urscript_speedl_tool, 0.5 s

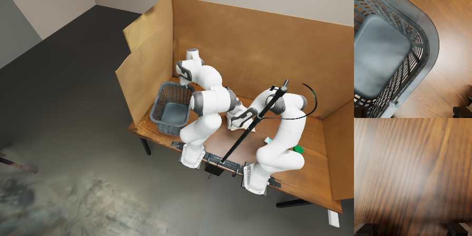R 476 1278 778, 2 100 -2, 14 1 99, 62. L 120 921 905, 7 98 -17, 92 0 39, 77. Camera 1300, 0 84 54, 100 0 0

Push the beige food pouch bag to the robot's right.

speedl(in_tool([-0.051, -0.002, -0.001, 0.01, 0.00, 0.01]), a=5) # right
rq_move(51) # right
speedl(in_tool([0.000, 0.000, 0.000, 0.00, 0.00, 0.00]), a=5) # left
rq_move(0) # left
